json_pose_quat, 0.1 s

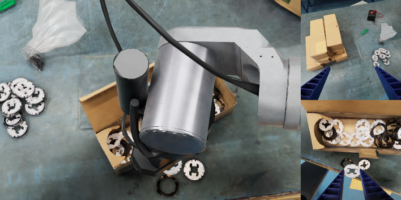R 258 -191 74, 3 6 -100, 44 -90 -4, 36. L 340 324 262, 77 -21 -60, -25 -97 1, 103. Camera 103 -147 727, 38 -4 -92, -13 -99 -1
{"right": {"position": [0.258, -0.191, 0.074], "rotation": [0.024, -0.974, -0.224, -0.021], "gripper": 0.036}, "left": {"position": [0.340, 0.324, 0.262], "rotation": [0.062, 0.888, -0.112, 0.442], "gripper": 0.103}}

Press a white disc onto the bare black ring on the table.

{"right": {"position": [0.249, -0.188, 0.070], "rotation": [0.030, -0.978, -0.206, -0.019], "gripper": 0.025}}
